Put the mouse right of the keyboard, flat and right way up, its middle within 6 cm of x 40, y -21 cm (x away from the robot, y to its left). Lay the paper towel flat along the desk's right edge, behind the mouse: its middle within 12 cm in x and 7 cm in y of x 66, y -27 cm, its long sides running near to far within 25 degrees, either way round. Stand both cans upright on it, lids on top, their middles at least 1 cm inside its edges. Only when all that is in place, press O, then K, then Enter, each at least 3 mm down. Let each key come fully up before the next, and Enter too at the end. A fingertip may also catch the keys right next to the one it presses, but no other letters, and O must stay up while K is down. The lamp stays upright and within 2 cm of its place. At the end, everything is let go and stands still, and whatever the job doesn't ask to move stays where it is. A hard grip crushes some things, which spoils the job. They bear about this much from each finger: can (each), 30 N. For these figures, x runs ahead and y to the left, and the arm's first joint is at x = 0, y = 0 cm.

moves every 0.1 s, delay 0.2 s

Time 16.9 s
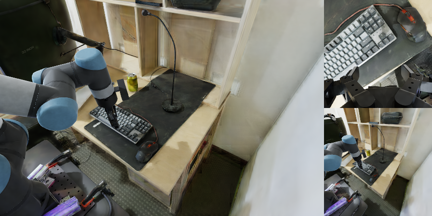C541 R454626375506599513533510406078

R478524542501508493500
R471527548503509492500
R463529553505511491500
R454531557507512490500
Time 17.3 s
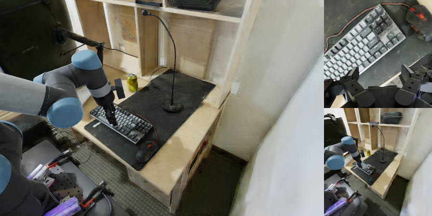C541 R449631384511598513528509405078

R444531559509513490500
R434532558512513491500
R424531556515514492500
R415530551517514493500
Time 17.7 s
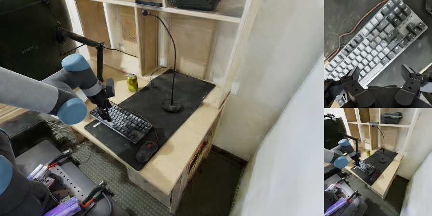C541 R438638398521596517519513403078

R408528545520514495500
R402526537522514497500
R398523529524513499500
R396520519525513502500
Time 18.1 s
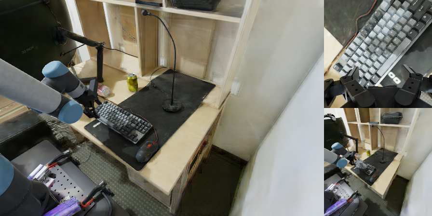C541 R418645411529591528509527404078

R396517510526512504500
R398514501525511507500
R402512494525510509500
R408509487524509511500
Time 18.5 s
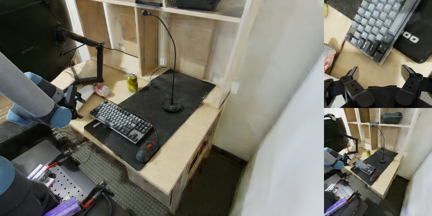C541 R392650416532584544499546411078

R416507482522508512500
R426505479520507513500
R436503478517506512500
R447502479514505511500
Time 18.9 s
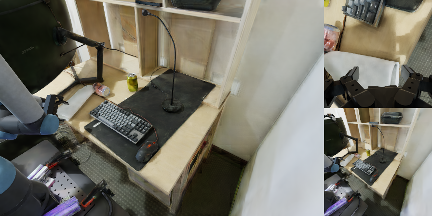C541 R368652412527576559487564424078

R459501482511503509500
R471501486508502507500
R482501491505502504500
R491501495503501502500
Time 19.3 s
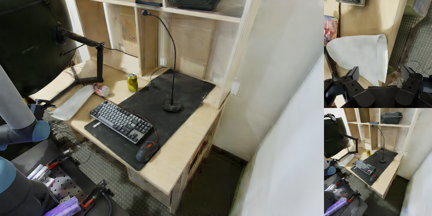C541 R358652408523572565480569431078

R496501497
hold
hold
hold
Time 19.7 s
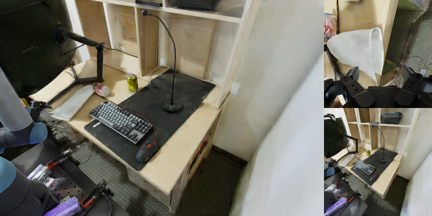C541 R355652407522571567478571433078

hold
hold
hold
hold
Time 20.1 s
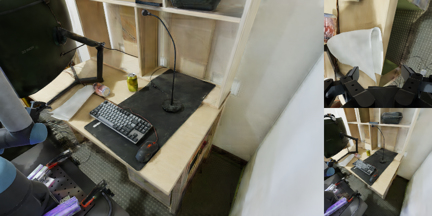C541 R355653407523571567478571433078

hold
R500503505500501501500
R500506509
R500509512500502501500
R500511514
R500511515500503500500
R500511514
R500509512
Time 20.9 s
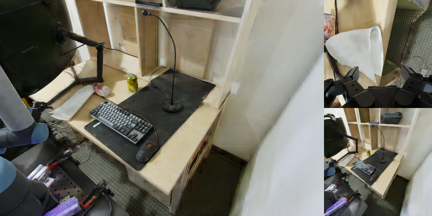C541 R355655409523571567476570433078

R501508511
R501508509
R501507509
R502507508
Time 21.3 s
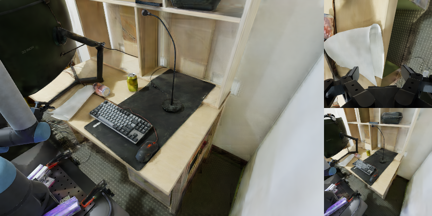C541 R356657412525571566476570433078

R502506508
R502506508
R502505507
R501504507
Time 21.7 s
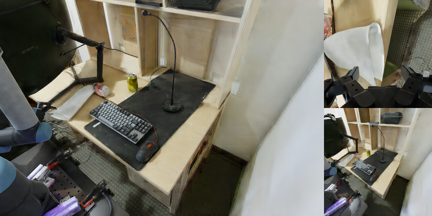C541 R356659413525571566476570433078

R501504506
R501503506
R501503506
R501503505
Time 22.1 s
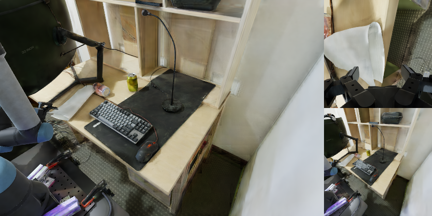C541 R357660414525571566476570433078

R501503505
R501503505
R501503505
R500502505
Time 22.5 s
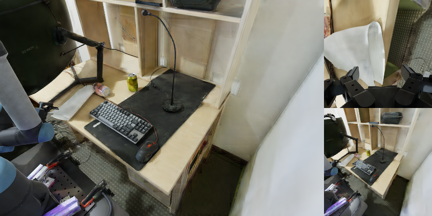C541 R357661415525571566476570433078

R500502505
R500502505
R501502505
R501503505
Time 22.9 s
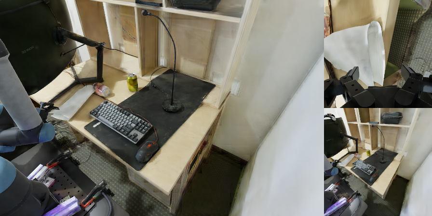C541 R357661416525571566476570433078

R501502504
R500501504
R500500503
R500500503
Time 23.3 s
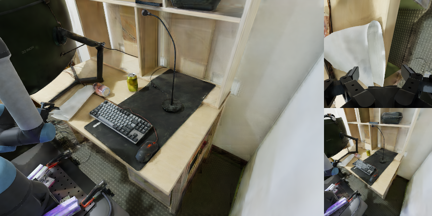C541 R357662417525571566476570433078

R500500502
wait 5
R500500500500500500460
R500500500500500500460
R500500500500500500460
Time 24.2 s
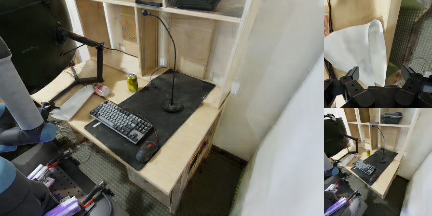C541 R357662417525571566475571434078

hold
R500500500500500500460
R500500500500500500460
R500500500500500500460
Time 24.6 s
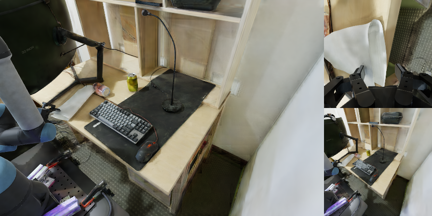C541 R357662417525571566475571434042

R500500500500500500462
R500500500500500500466
R500500500500500500476
R500500500500500500489
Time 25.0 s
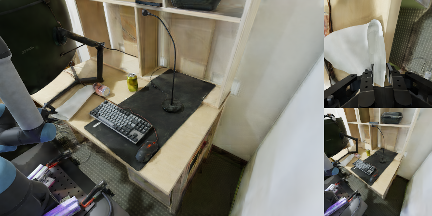C541 R357662417525571566475571434011

R500500500500500500488
R500500500500500500488
hold
hold
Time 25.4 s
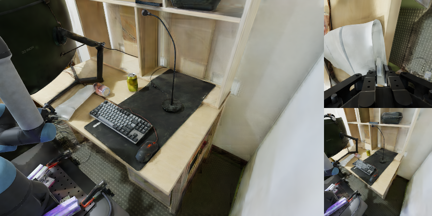C541 R357662417525571566475571434012

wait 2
R500493499
R500486499
R499466498
R499449497
R498433496
R498423494
R498417493
